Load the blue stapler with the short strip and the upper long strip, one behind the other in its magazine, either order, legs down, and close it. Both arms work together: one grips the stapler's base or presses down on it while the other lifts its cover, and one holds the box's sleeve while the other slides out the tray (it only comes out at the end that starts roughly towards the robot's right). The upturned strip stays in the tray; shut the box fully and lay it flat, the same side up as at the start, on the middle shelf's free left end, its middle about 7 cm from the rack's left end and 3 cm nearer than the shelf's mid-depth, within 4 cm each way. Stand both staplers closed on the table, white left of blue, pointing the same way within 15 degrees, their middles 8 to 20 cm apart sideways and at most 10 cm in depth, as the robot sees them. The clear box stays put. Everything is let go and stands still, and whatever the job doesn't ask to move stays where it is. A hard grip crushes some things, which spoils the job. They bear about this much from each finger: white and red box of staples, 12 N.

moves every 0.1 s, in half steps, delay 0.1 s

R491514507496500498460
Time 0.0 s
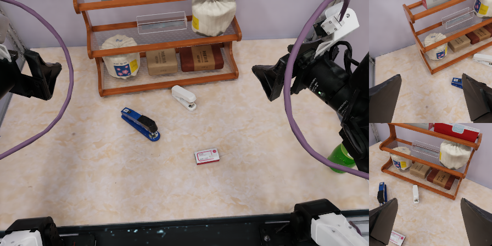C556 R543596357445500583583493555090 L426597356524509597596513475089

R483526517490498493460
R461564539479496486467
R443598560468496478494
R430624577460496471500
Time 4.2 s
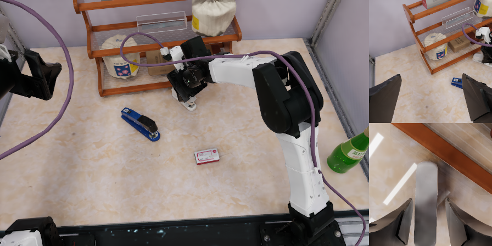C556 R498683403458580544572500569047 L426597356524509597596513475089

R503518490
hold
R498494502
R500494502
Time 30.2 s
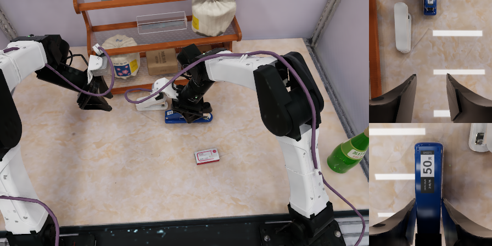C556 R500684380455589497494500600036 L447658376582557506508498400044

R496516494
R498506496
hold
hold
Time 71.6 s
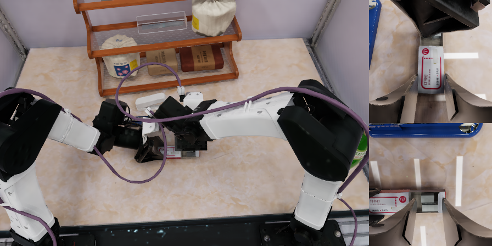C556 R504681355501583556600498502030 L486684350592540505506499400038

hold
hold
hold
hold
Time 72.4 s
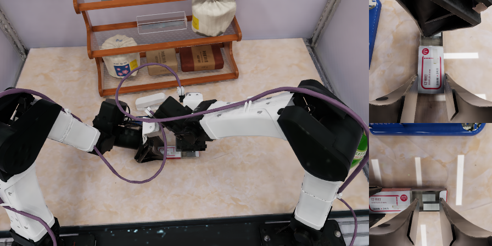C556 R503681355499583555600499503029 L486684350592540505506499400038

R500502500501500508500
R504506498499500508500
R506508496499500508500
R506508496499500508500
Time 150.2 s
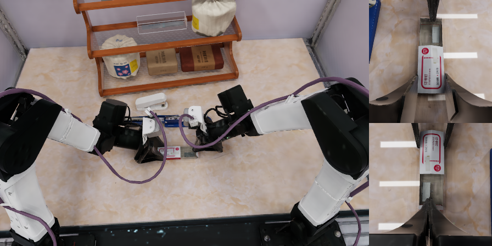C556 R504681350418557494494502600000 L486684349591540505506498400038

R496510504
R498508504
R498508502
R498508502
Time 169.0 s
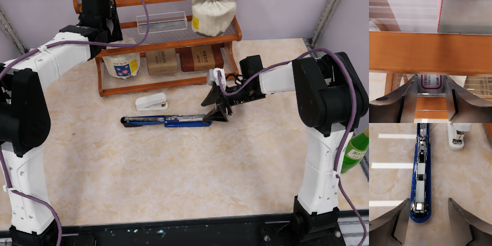C556 R512678382407537497495496600054 L439639430482541590598498520038

R494550475484500495500 L498538498
R494548473486500495500 L496542494
R496548474484500495500 L495548492496502506500
R496544474486500495500 L495550492494502506500
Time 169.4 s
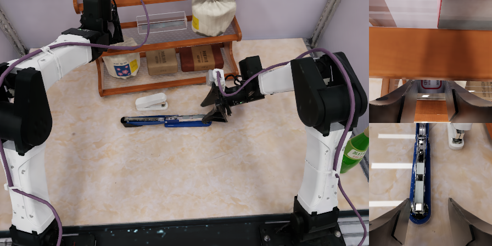C556 R512680381407537496495498600054 L439641431482539590598498520038

R499528484490500497500 L495542492494502506500
R500510496 L496534494496502504500
R500496504 L495530492496502504500
R500496504 L495528492494502506500
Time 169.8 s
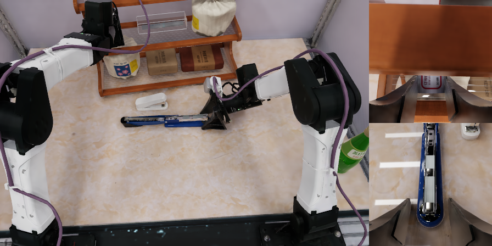C556 R512684379408539494495503600054 L439643431483539590598498520038

R500496504 L495528490494500506500
R500496502 L495526490494500506500
R500496502 L495526492494500504500
R500496502 L494516494
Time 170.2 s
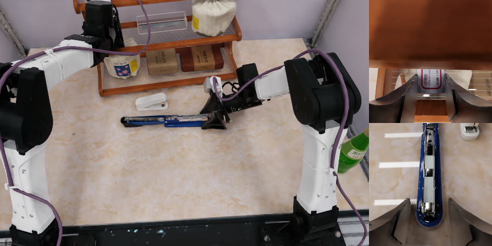C556 R512684379408539494495503600054 L439646430483541590598499519038

R500496502 L496506498
R500496502 L496506498
R500496502 L496506498
R500496502 L496506498
R500496502 L496506498
L496506498
L496506498
L498506498
L498506498
L498506498
L498506498
L498506498
L498506498
L500504498
L500504498
L500504498
L500504498
L500504498
L500504498
R500498502500500500492 L500504498498500502514
R500498502502500500492 L500504498498500502513
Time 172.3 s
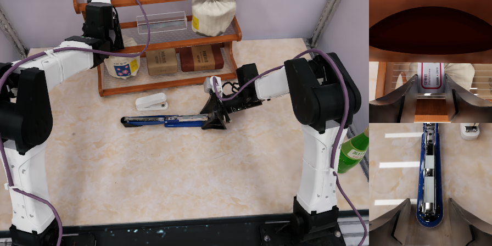C556 R512684379408539494495503600052 L439646430482541589598500519040

R500498502500500500484 L500502498500500500511
R500500500500500500484 L504498500
R500500500500500500484 L504498500
R500500500500500500484 L504498500
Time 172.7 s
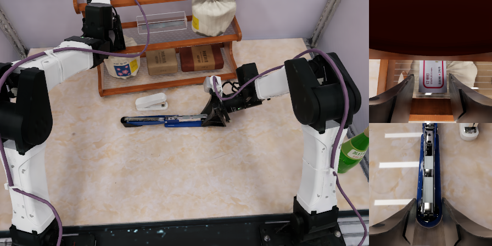C556 R512684379408539494495503600036 L438646430482541589598500520051

R500500500500500500492 L504498500
R500500500500500500492 L504498500
R500500500500500500492 L506484494
L507468490
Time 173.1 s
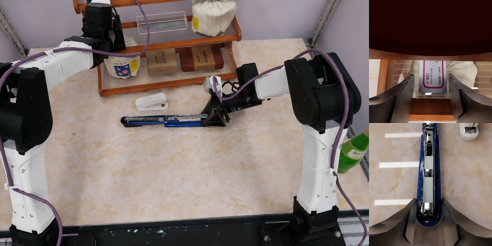C556 R512684379408539494495503600036 L438646430482542589598500520051

L511454463
L515440437
L522430387500506500500
L535420354504510498500
L543438357508540499500
L543458379510568495500
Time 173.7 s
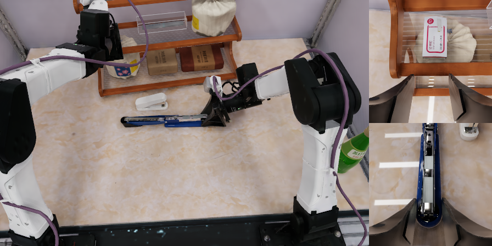C556 R512684379408539494495503600036 L441644409486547587599503514051

L536472420517590491500
L538480449519604489500
L543482463523612488500
L557478460525620488500
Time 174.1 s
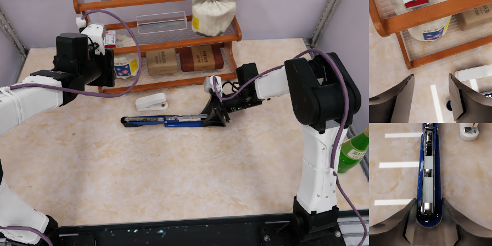C556 R512684379408539494495503600036 L441652395521552583597498476051

L564474453527624486500
L564474447527628486500
L561488440525628488500
L555508432519628487500
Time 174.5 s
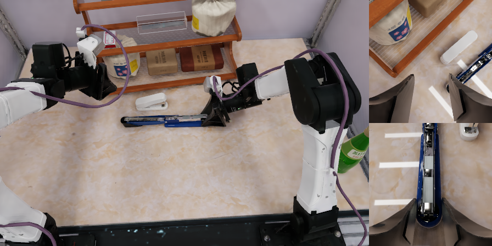C556 R512684379408539494495503600036 L445655388563547561572494431051

L551508432517626487500
L545508427517624485500
L543528435513596483500
L543552437509572483500
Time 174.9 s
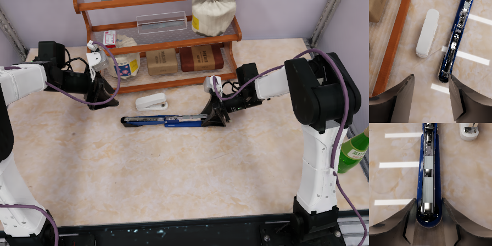C556 R512684379408539494495503600036 L450663383586546522526496404051

L536548448505546482500
L531526466507526484500
L523486490511514485500
L522472498509508485500
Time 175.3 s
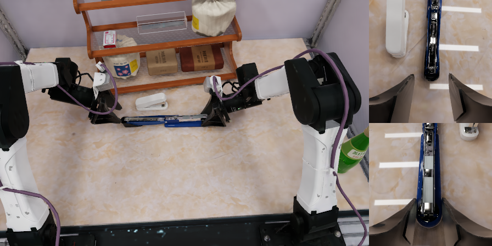C556 R512684379408539494495503600036 L451674377589544506509496401051

L522470500507506484500
L520470497503504486500
L520472497501504486500
L520472497501504486500
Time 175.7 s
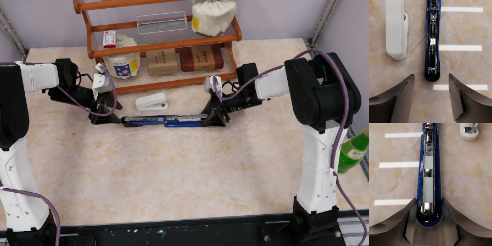C556 R512684379408539494495503600036 L451673377590543506508498400051

L518474497501504488500
L514478499501502492500
L508482503
L502486506
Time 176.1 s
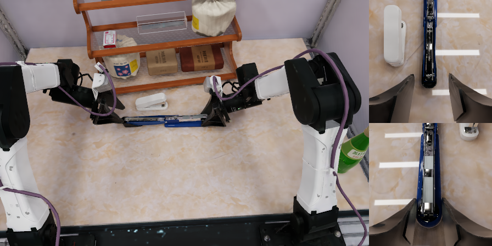C556 R512684379408539494495503600036 L454672376592539505506497400051

L500490506
L497490508
L498492506
L498494506
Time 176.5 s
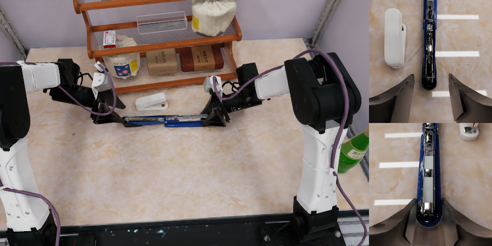C556 R512684379408539494495503600036 L454671376592538505506497400051

L498496502
hold
hold
hold
L504510502
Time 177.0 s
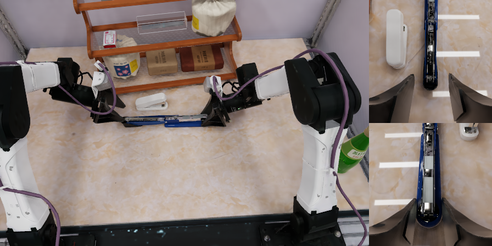C556 R512684379408539494495503600036 L454670376592538505506497400051

L508522505502502500500
L512540505
L516556503
L516570501
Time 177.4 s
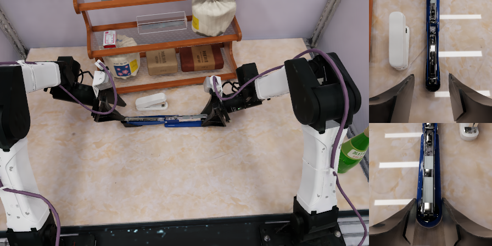C556 R512684379408539494495503600036 L455670378592538506506501400051

L514584495494500502500
L511584491492500501500
L507574490492500501500
L503560492494500502500
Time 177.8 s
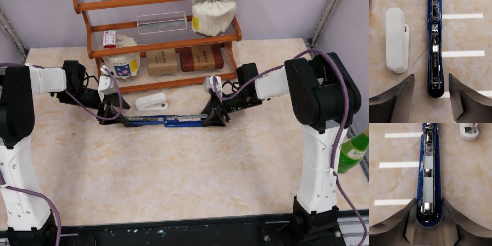C556 R512684379408539494495503600036 L457676378592538506506501400051

L501554490492500501500
L501550488492500501500
L501548484490500501500
L501546484490500501500
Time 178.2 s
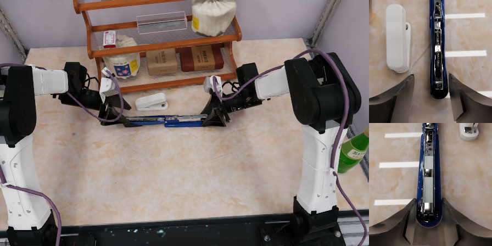C556 R512684379408539494495503600036 L457678379592538506506503400051

L499544482490500501500
L501544482490500501500
L501544482490500501500
L501538484490502501500
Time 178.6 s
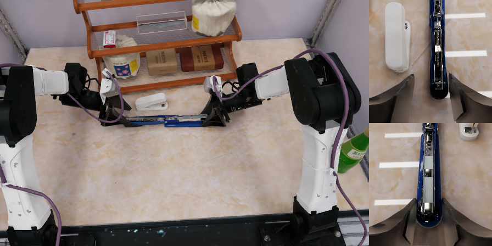C556 R512684379408539494495503600036 L457680378592538506506501400051

L501524492494502502500
L500508498
hold
L498494502
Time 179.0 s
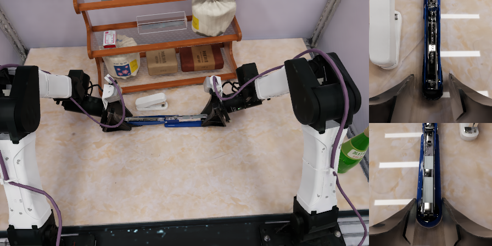C556 R512684379408539494495503600036 L457684377592538504506497400051

L498494502
L498494502
L498494504
L498494506
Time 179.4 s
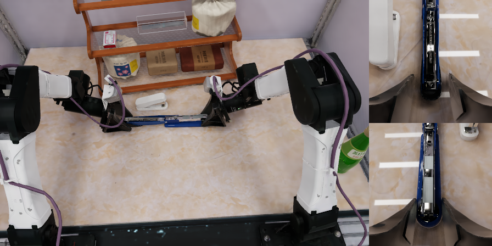C556 R512684379408539494495503600036 L457684376592538503505496400051

L499494508
L499494508
L500496506
hold
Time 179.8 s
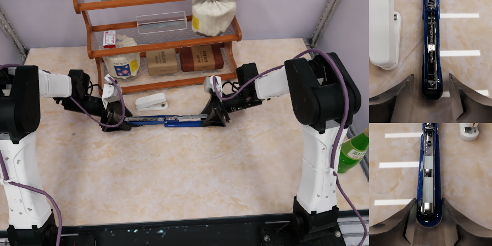C556 R512684379408539494495503600036 L457684377592538504505497400051

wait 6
L500498502502498500494
L500498502502500500494
L500498502502500500488
L500498498500500500488
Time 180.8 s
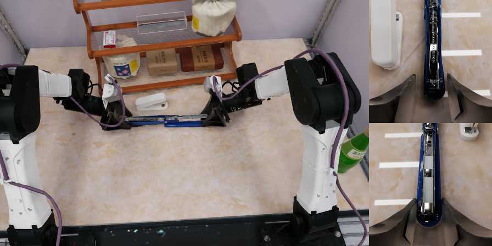C556 R512684379408539494495503600036 L457684377592538504505498400044

L500498498498500500488
L500498498500500500488
L500498498500500500488
L500498500502500500488
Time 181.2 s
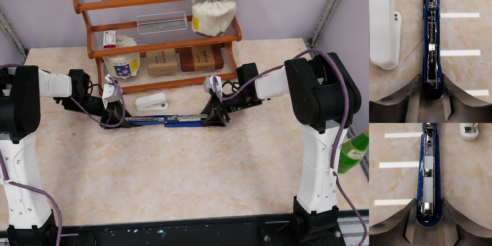C556 R512684379408539494495503600036 L457684377592539503505496400028

L498498502502500500488
L500498502502500500494
L500498502502500500494
L498486502502500500494
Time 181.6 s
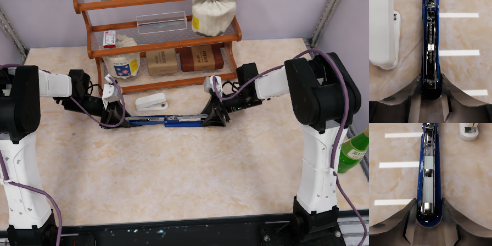C556 R512684379408539494495503600036 L457684377592539503505497400028

L498476500502500498504
L502444500
L506414500
L522392500
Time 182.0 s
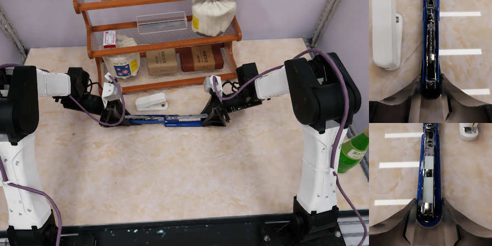C556 R512684379408539494495503600036 L457679377592540505505500400027

L536378501
L556384502494500496500
L570392503492498495500
L586410502492498493500
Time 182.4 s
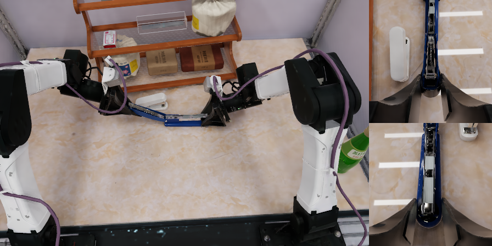C556 R512684379408538495495503600036 L463663377591541505505501400027

L598422505490498493500
L608444508490498495500
L613460512490498495500
L617484513492496497500
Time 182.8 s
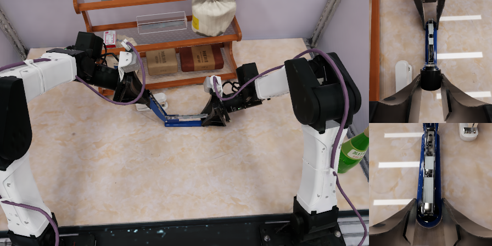C556 R512684379408539494495502600036 L478652378592539504504501400027

L617502515492496497500
L617524515494496500500
L615542517492496497500
L611566518492498497500
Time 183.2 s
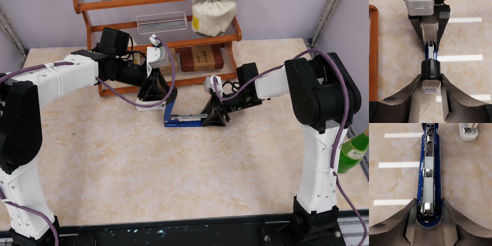C556 R512684379408538494495502600036 L495651378592540505505501400027

L603584518492498497500
L587602516492496499500
L571612515494496502500
L549602514494496502500
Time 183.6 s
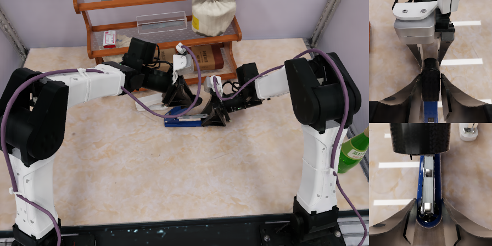C556 R512684379408538494495502600036 L509660379592538504504500400027

L529590512494496502500
L515574511494496504500
L507566509496496504500
L501560508496496504500
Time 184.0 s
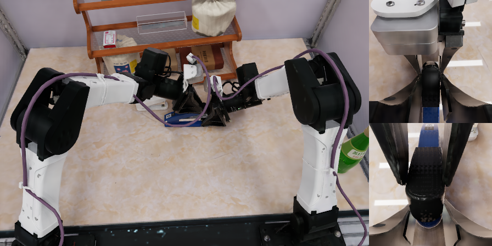C556 R512684379408538494495503600036 L514666379593537503504500400027

L499558508496496504500
L499554508496496504500
L497552508496496504500
L495550508496496506500
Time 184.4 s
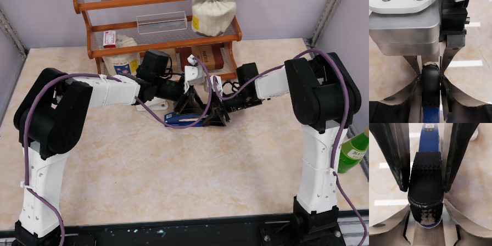C556 R512684379408538494495503600036 L514667379593537503504499400027

L495548508496496506500
L495548508496496506500
L495546508496496506500
L492536505496496506500
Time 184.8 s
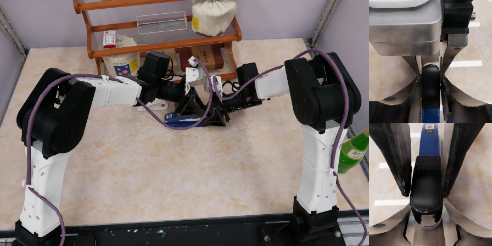C556 R512684379408538494495503600036 L515670380593537503504499400027

L492524503496496504500
L492522501498496504500
L492522501496496504500
R500498500500500500519 L492522501496498504519
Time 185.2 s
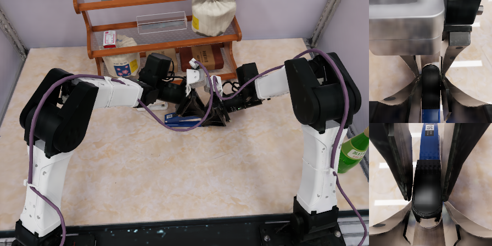C556 R512684379408538494495503600036 L515671380593536503504499400027

R500496500500500500519 L492522501496498506519
R500496500500500500517 L492522499496498506516
R500496500 L492508497
R512492501 L488474497
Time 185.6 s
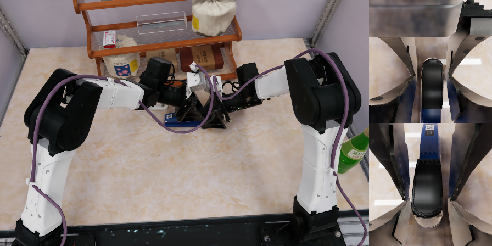C556 R512684379408538494495503600054 L514676380591540504506496400046

R524490500 L480454499
R548478504 L456424497
R566464507 L436392495504502494500
R570452501504510502500 L402362491507504492500
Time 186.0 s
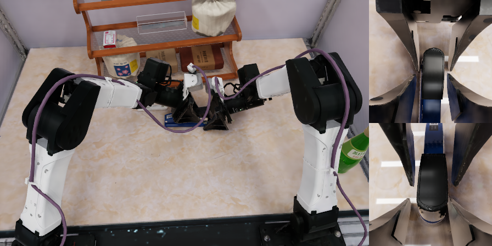C556 R516684379409540494495505600054 L509675380590543505509494401046

R563446485504518504500 L379348485509506491500
R543448463504528504500 L356380467506504494500
R528460452502536504500 L343422448500502500500
R518476467500534504500 L343466430496500504500
